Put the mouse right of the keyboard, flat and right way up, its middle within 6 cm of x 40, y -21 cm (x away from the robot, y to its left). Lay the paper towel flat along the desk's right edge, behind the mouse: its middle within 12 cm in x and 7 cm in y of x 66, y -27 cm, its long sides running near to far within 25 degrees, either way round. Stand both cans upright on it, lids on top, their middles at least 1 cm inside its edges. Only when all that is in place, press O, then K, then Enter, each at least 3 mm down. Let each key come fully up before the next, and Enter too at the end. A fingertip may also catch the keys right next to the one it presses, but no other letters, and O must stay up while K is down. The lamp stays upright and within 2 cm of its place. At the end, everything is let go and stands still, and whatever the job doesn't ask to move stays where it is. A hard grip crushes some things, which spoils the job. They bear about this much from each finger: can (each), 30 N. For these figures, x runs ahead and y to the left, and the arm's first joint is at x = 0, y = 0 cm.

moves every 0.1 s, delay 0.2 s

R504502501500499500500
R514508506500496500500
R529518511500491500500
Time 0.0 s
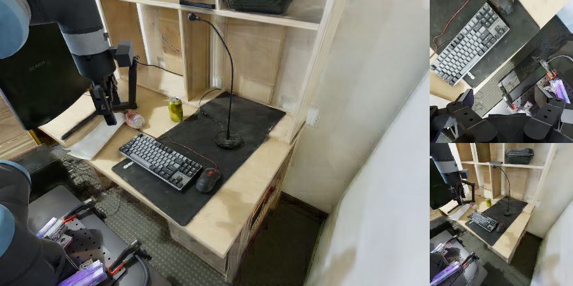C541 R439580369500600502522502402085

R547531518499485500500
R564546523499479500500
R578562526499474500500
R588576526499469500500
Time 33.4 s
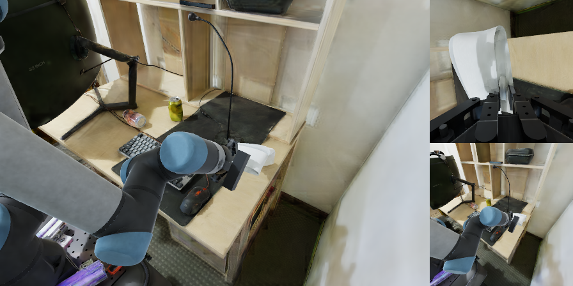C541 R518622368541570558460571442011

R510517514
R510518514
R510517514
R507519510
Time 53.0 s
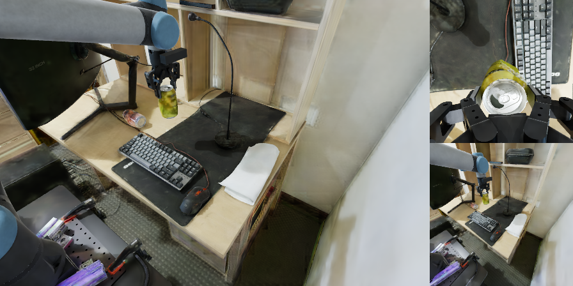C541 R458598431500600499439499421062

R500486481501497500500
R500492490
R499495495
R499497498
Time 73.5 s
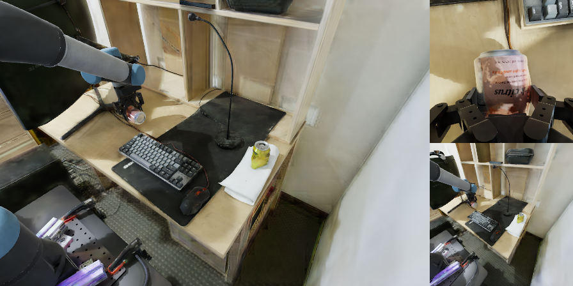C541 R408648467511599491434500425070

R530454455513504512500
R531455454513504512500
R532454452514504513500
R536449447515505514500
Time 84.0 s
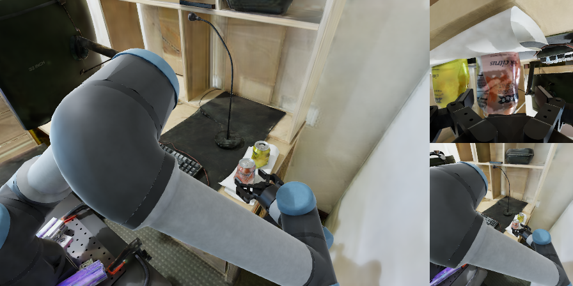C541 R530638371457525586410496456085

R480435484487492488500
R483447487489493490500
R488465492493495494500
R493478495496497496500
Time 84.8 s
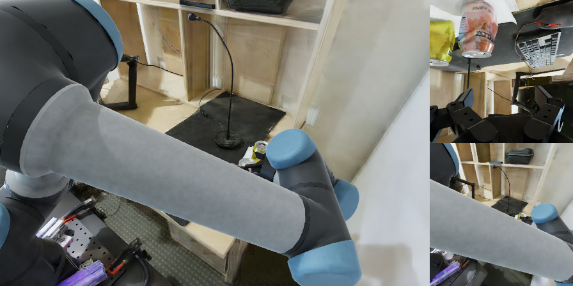C541 R524616365453544577415501448085

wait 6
R497502503499500500500
R490506510497498499500
R478513522494494498500
R463521535490490497500
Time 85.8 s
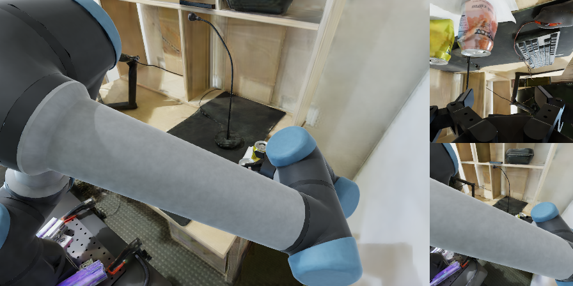C541 R524615366453544576415501447085

R447529547486486495500
R433536556483484493500
R420542561480482490500
R410546563478481487500
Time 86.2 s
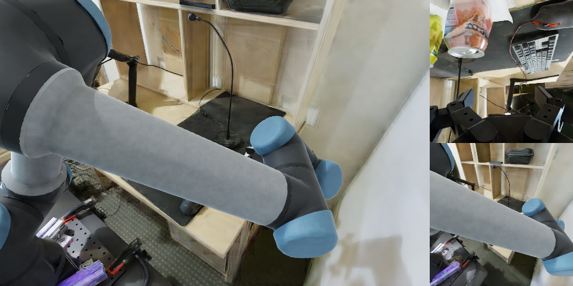C541 R512621377448554566421499438085

R403547562477481485500
R399547558477482482500
R397545552478484480500
R398542545480486478500
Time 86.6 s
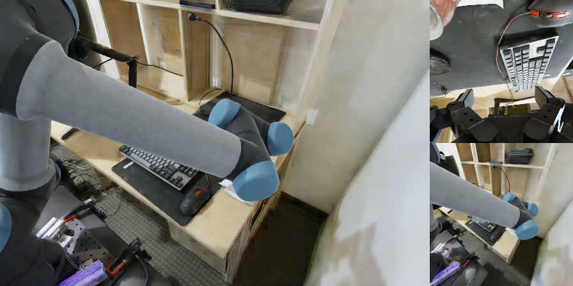C541 R493631391446569548431495428085

R402537538482489477500
R408532531485491477500
R417526524489493478500
R429521517492494480500
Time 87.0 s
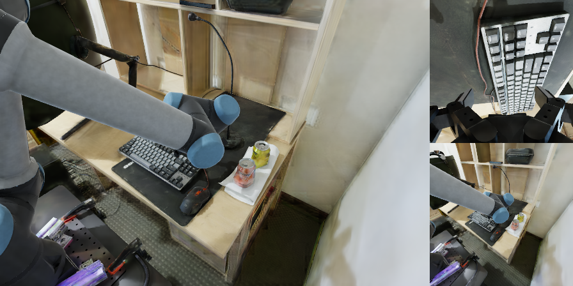C541 R469640402456585529439494421085

R442516512494496484500
R457511507496497488500
R472507503497499493500
R483505501499499496500
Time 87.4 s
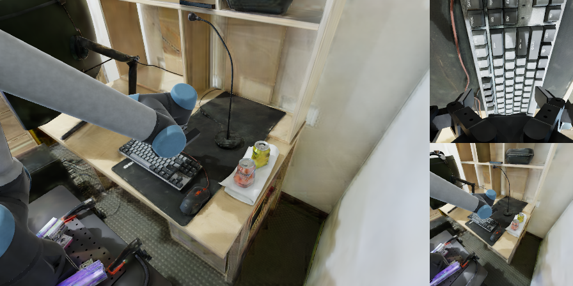C541 R453645406469593521442499419085

R490503500
R494503499
R496502499
R497502498
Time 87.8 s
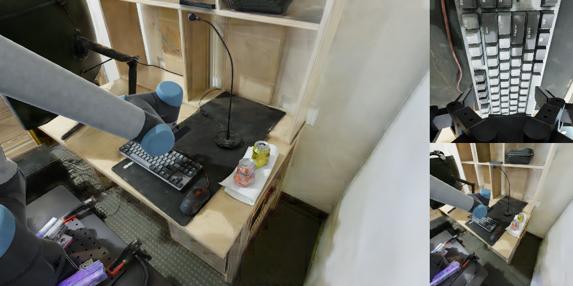C541 R450646407472594520443500418085

R498502498
R499501499
hold
hold
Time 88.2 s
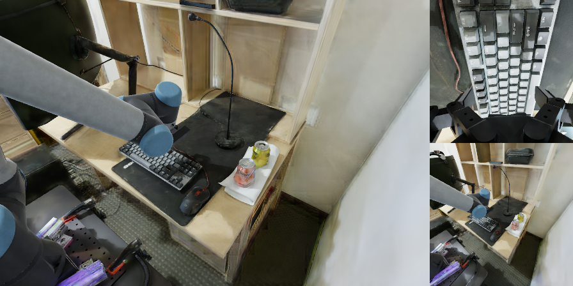C541 R449646407472594520443500418085

hold
R501503500500500500460
R501505500500500500460
R501507501500500500460
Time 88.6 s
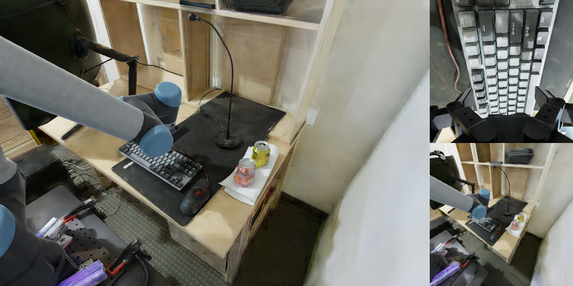C541 R449646407472594520443500418085

R500509501
R500509500499500500460
R500509500499500500460
R500508500499500500460
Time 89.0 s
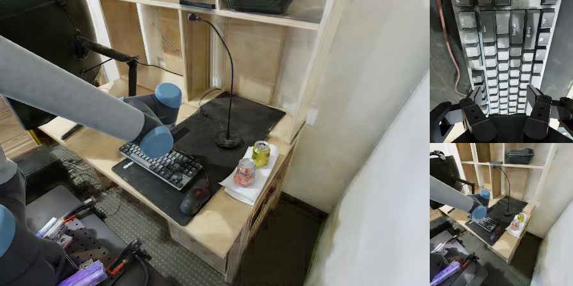C541 R449648407472594520443500418047

R500508500500500500460
R499508500500500501460
R499507500500500501470
R499507500500500501484
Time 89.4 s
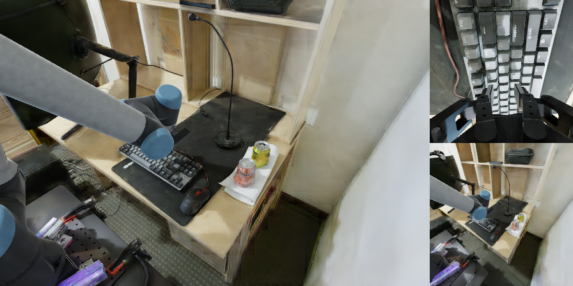C541 R449649407472594520443500418016

R500506500500500500493
R500506500
R500506500
R500506500
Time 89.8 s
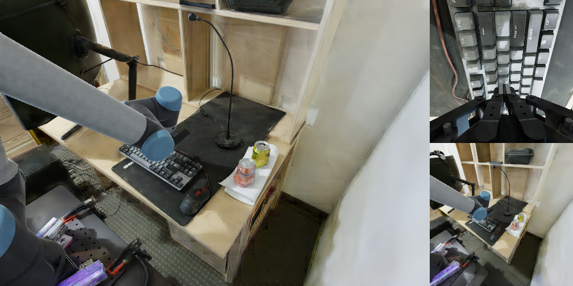C541 R449650407472594520443500418001

R500506500
R500506500
R499506500
R499506500
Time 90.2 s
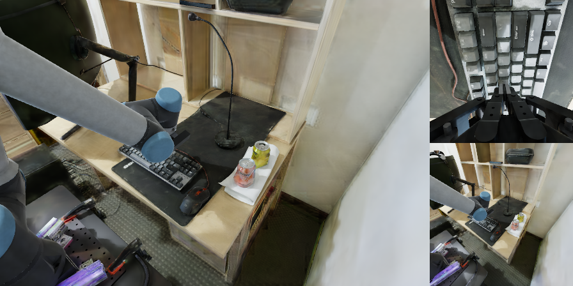C541 R449651407473594520443500418001

R499506500
R499505500
R500504500
R499503500
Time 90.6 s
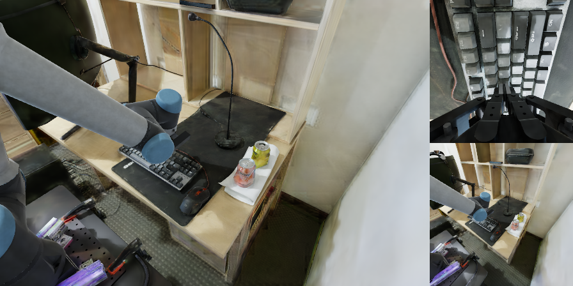C541 R449652407473594520443500418001

R499503500
R499502500
hold
hold
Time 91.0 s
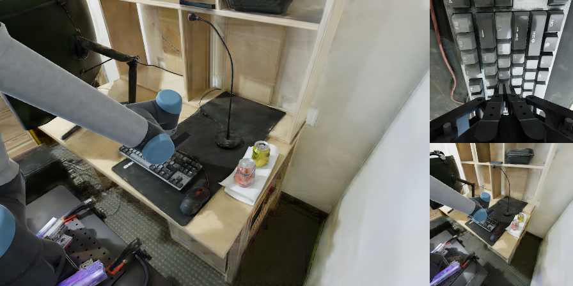C541 R449653407472594520443500418001

hold
hold
R500501500
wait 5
R500494500
R500487500
R497488499
R494489498
R492492497
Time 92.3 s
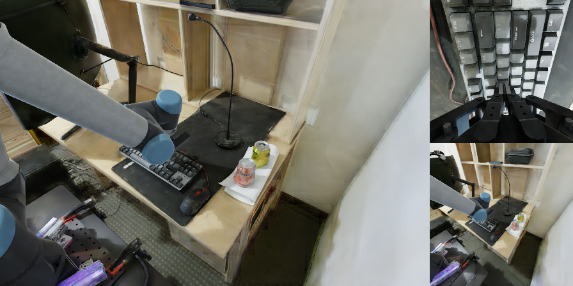C541 R449652407472594519443500418001

R491495497
R491497497
R491498497
R492498497
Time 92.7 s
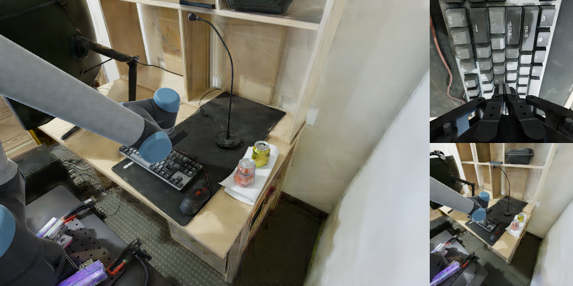C541 R447651406472594519443499418001

R492498498
R493498498
R494498498
R495498499
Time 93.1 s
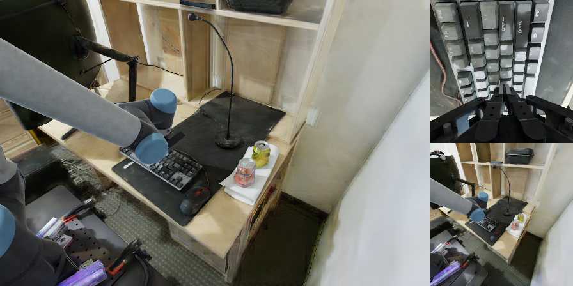C541 R445651405472594519443499418001

R497499499
R498500500
hold
R500501501
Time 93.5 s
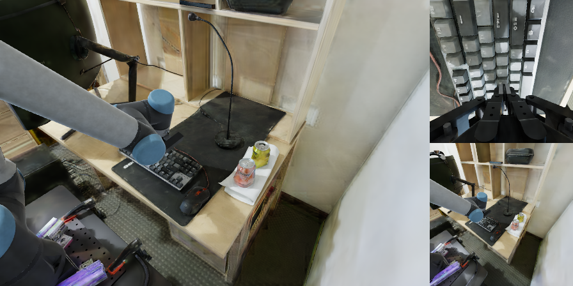C541 R443651404472594519443499418001

hold
R500502501
R500502501
R500503500
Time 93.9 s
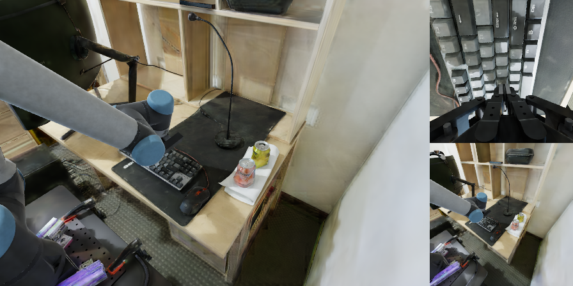C541 R443652405472594519443500418001

R500503500
R501503500
R501503500
R501503501
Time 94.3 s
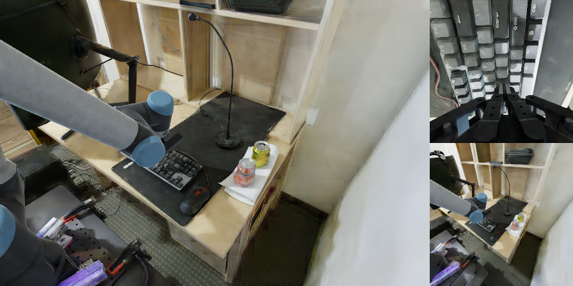C541 R443653405472594519443500418001

R501502501
hold
hold
hold
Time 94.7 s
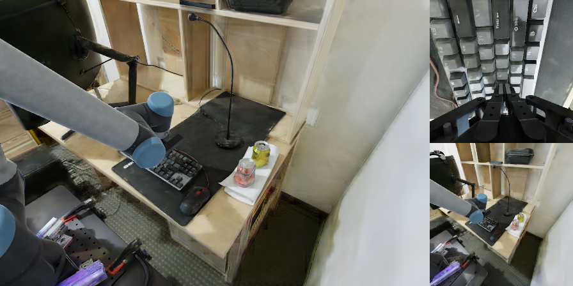C541 R443653405472594519443500418001

R500493500
R500486500
R505486497
R511488494
R517491491
R521494489
R523495488
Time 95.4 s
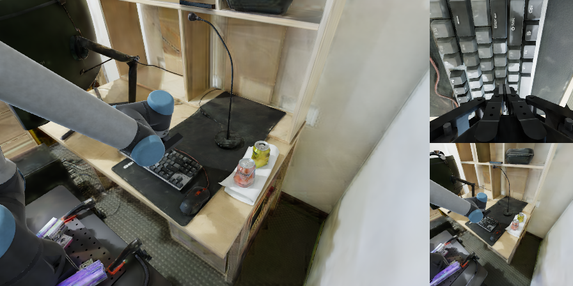C541 R444651403472594519443499418001

R523496488
R522496489
R522496489
R521497489
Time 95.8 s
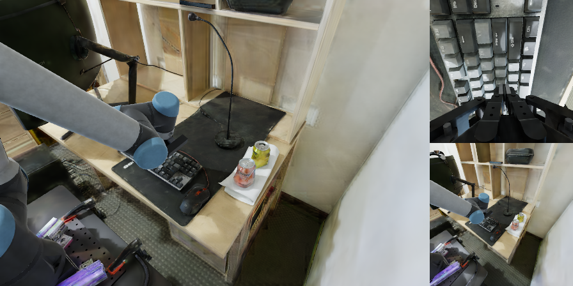C541 R448651400472594519443499418001

R520497490
R519497490
R517498491
R516498492
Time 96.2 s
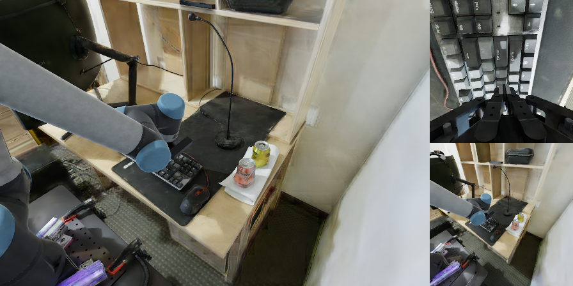C541 R453651398472594519443500418001

R515498493
R514498493
R513498494
R512498494
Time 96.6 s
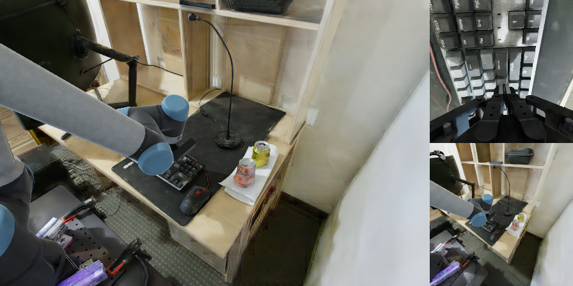C541 R456651396472594519443500418001

R511498495
R510498496
R509498496
R509498497
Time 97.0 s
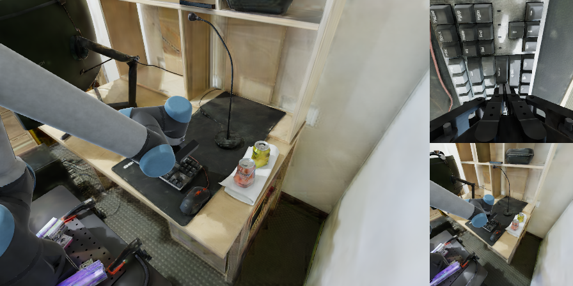C541 R458651394472594519443500418001

R507499498
R506500499
R505501499
R504501500
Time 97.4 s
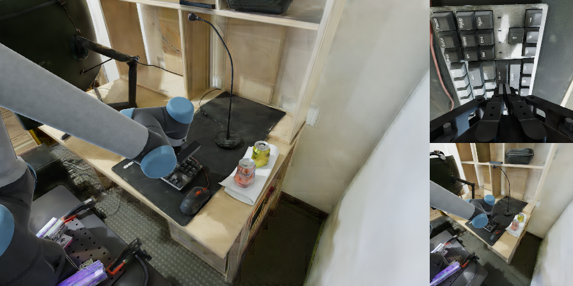C541 R459651394472594519443500418001

R504502500
R504502500
R503502500
R503502500
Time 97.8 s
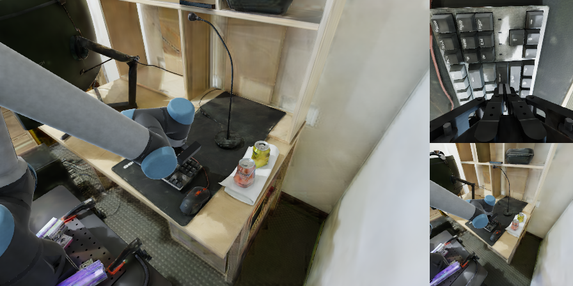C541 R459652394472594519443500418001

R503502500
R502503499
R502503499
R502503499
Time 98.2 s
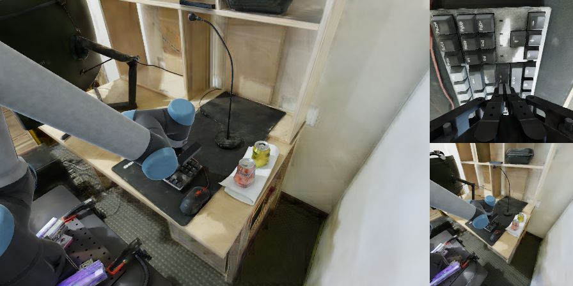C541 R460653394472594519443500418001

R502502499
R502501499
hold
hold
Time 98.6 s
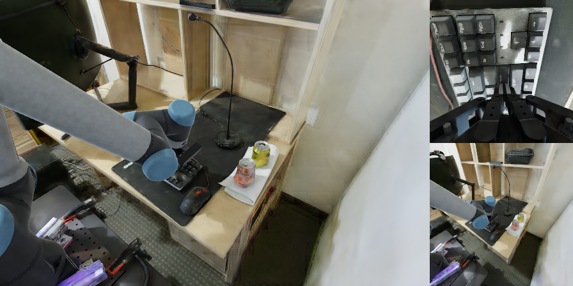C541 R460653394472594519443500418001

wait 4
R503480496500500500540
R505460493500500500540
R507441490500500500540
R509427488500500500540
R510420487500500499540
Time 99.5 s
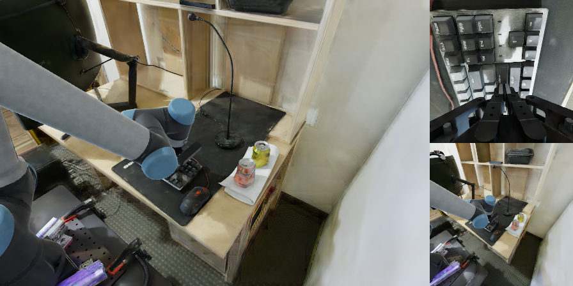C541 R460649393471594519443499418009

R510416487500500499540
R508434490500500499540
R506453493501501499540
R504471496501501499540
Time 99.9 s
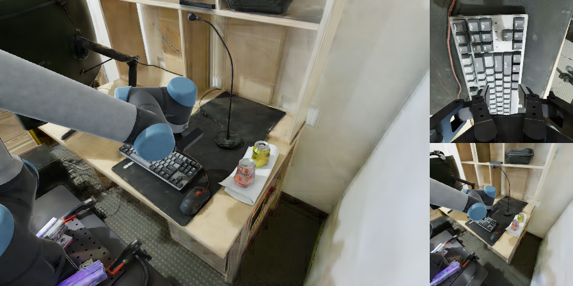C541 R462631390471594519443499418045

R503483498501501499530
R503490499501500499516
R503493500501500499506
R503495500
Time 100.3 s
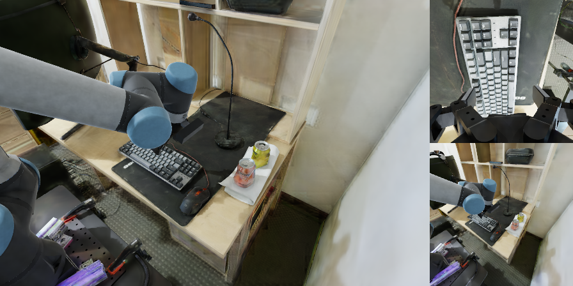C541 R462625389471594519442499418083

R502496500
R501498500
hold
hold
